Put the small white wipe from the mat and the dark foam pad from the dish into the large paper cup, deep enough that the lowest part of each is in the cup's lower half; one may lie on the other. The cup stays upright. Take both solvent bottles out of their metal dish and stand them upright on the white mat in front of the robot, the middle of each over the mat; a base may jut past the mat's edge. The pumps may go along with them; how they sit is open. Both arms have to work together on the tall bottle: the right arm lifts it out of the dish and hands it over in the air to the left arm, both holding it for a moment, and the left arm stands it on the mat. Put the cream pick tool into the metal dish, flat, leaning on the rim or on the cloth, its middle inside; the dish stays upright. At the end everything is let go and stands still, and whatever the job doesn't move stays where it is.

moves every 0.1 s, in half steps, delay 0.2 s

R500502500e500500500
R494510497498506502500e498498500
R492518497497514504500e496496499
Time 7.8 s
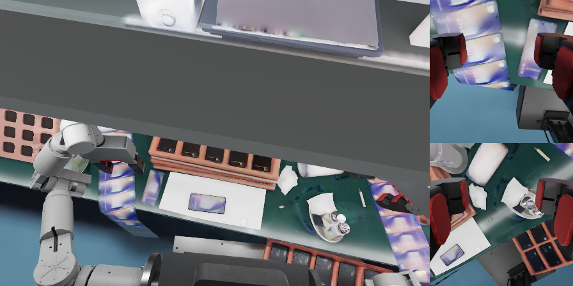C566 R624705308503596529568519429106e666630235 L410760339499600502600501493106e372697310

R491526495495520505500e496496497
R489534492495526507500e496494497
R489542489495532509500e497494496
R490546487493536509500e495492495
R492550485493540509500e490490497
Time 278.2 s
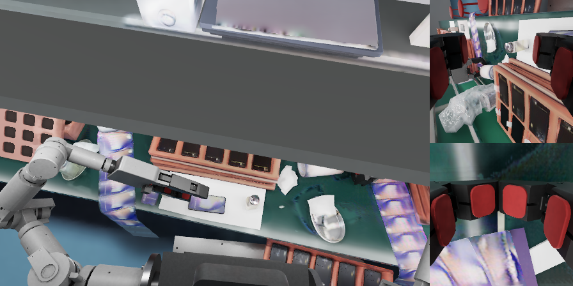C566 R667796349499600500521500598002e655666284 L485729306584552484450585515106e347701283

R518490498
R517494496
R515496496
R510496497
R510498499
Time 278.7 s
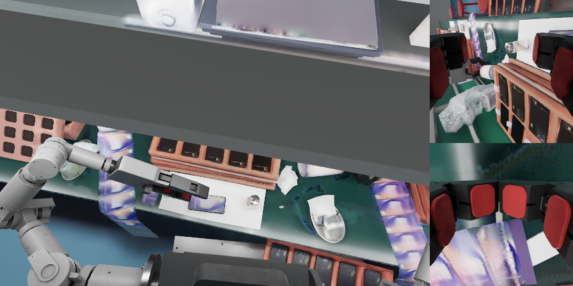C566 R671794348500600500521500598002e655666284 L485729306584552484450585515106e347701283

R512500498
R510500497
R508500497
R508500499
R508502499
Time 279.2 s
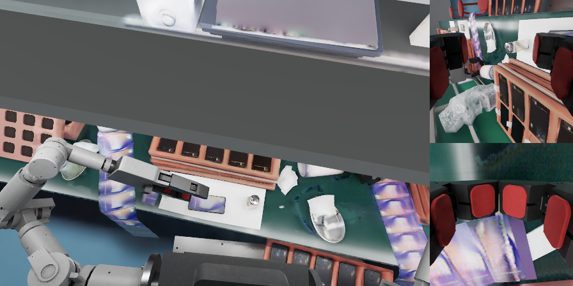C566 R673793348500600500521500598002e656666284 L485729306584552484450585515106e347701283

R506500499
R504502499
R504504499
R502504498
R502504500
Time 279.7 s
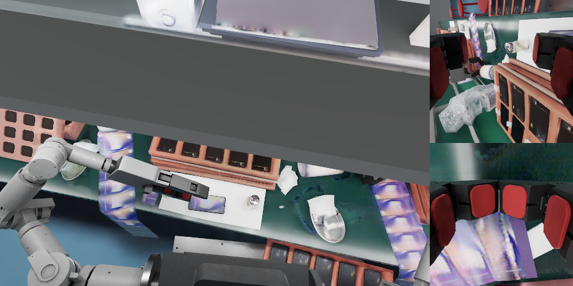C566 R674794348500600500521500598002e656667284 L485729306584552484450585515106e347701283

R502504500
R502506500
R502506500
R500504500
R500502500
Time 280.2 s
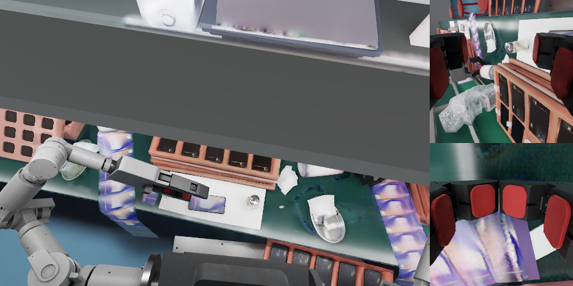C566 R675795347500600500521500598002e656668284 L485729306584552484450585515106e347701283

R502502500
R502504498
R500506500
R502504500
hold
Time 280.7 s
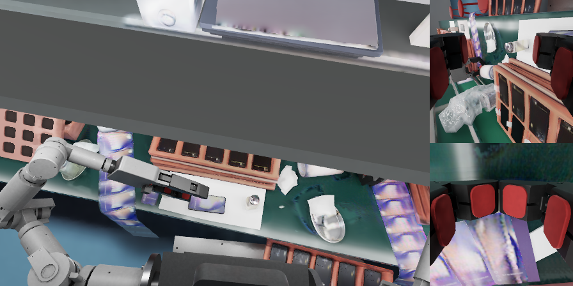C566 R675796348499600500521500598002e656668284 L485729306584552484450585515106e347701283

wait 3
R500502500
R500504500
R498504500500486500500
R496504499500472500500
R496504499500466500500
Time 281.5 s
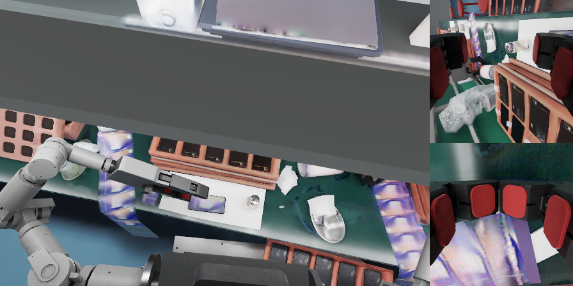C566 R675797348499600500517500598002e656669284 L485729306584552484450585515106e347701283

R496502501500464500500
R496500501500462500500
R496500499500462500500
R498500500500462500500
R498500502500464500500
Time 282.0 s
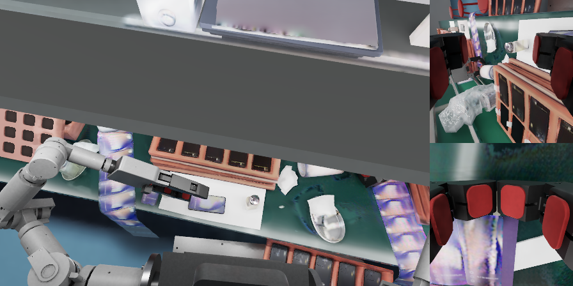C566 R673797347500600499484500599001e656669284 L485729306584552484450585515106e347701283

R498500500500464500500
R498500500500462500500
R500500500500478500500
hold
hold
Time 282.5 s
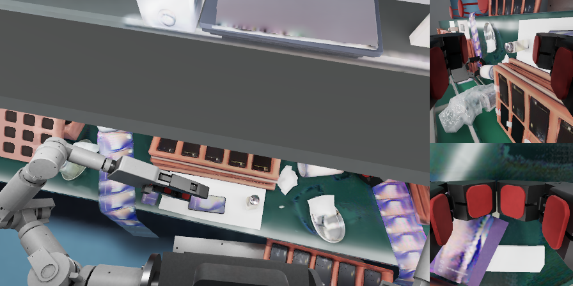C566 R673797348499600499454500589001e656669284 L485729306584552484450585515106e347701283

R500502500
R500500500
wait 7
R500502500500484500500
R500502500500468500500
R500500500500458500500
R502500500500454500500
R500500500500450500500
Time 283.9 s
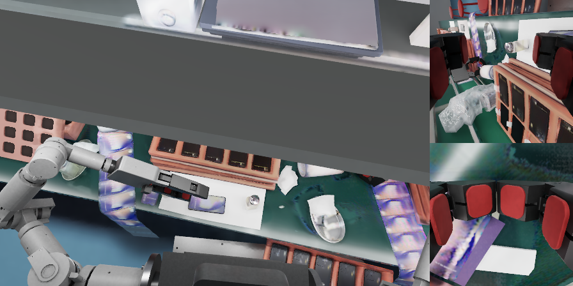C566 R673797347500600499438500579001e656669284 L485729306584552484450585515106e347701283

R500500500500446500500
R502498502500440500500
R500498502500436500500
R500500500500434500500
R502500500500432500500
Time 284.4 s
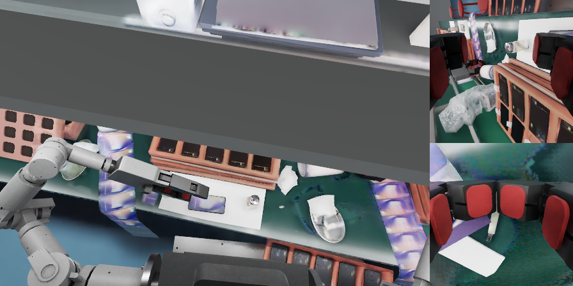C566 R673797347500600499407501536001e656669284 L485729306584552484450585515106e347701283

R500500500500430500500
R500500500500432500500
R500500500500432500500
R500500500500430500500
R500500500500430500500
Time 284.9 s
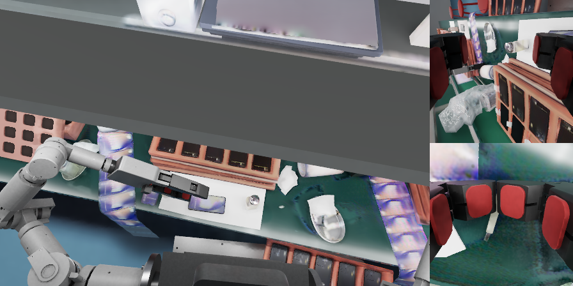C566 R673797347501600499404501473001e657669284 L485729306584552484450585515106e347701283

R500500500500430500500
R500500500500438500500
R500500502500444500500
R500500500500452500500
R500500500500460500500
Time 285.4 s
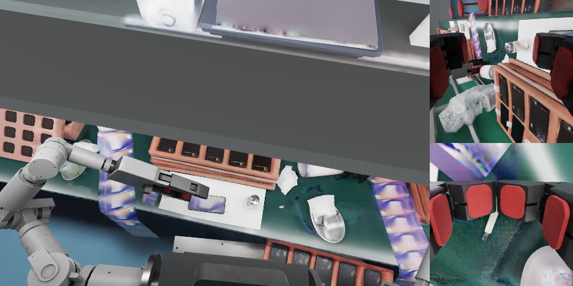C566 R673797347502600499437501423001e658669283 L485729306584552484450585515106e347701283

R500500500500480500500
hold
hold
hold
hold
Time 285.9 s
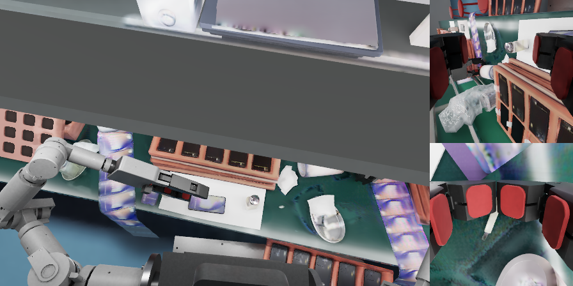C566 R673797347502600500452501412001e658669283 L485729306584552484450585515106e347701283

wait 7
R493500507500508500500
R488498513500516500500
R484500514500510500500
R480500515
R481500508500494500500
R480500501500488500500
R483500490500484500500
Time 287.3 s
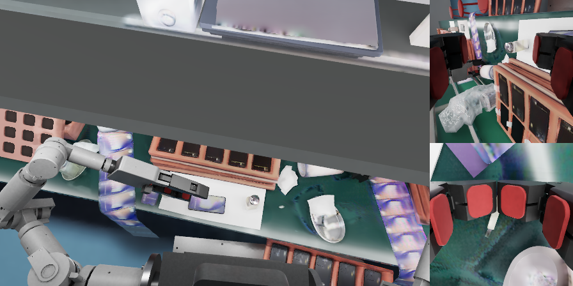C566 R670797350502600499446501416001e656669284 L485729306584552484450585515106e347701283

R485498480500482500500
R488498484500488500500
R492498483500494500500
R491500477500492500500
R491500475500492500500
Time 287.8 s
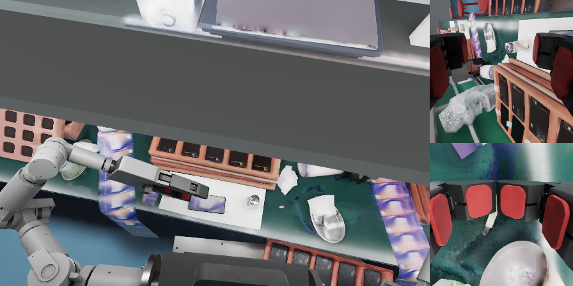C566 R666797347502600500457501410001e659666281 L485729306584552484450585515106e347701283

R496500483
R496500481
R493500475
R492500473
R495500479
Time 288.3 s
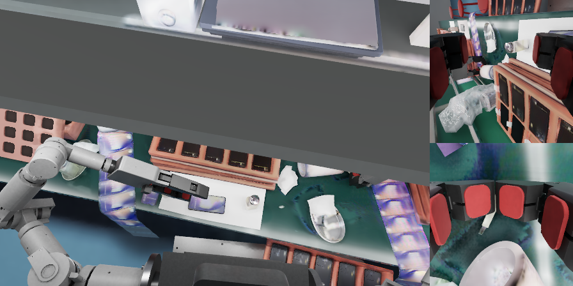C566 R663797342502600501460501408001e664663276 L485729306584552484450585515106e347701283

R495500479
R493500473
R492500473
R495498477
R497500479
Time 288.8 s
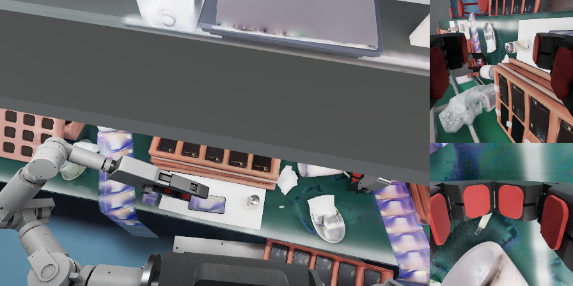C566 R661797336502600501460502408001e667661271 L485729306584552484450585515106e347701283

R494502481
R494500483
R496500483
R496500483
R498500488
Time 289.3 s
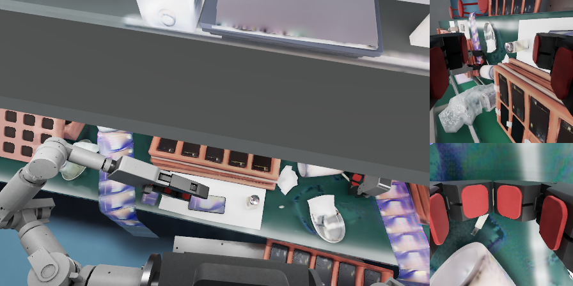C566 R660797331502600501460502408001e669659268 L485729306584552484450585515106e347701283

R498500488
R498500488
R498500488
R497500490
R497500492
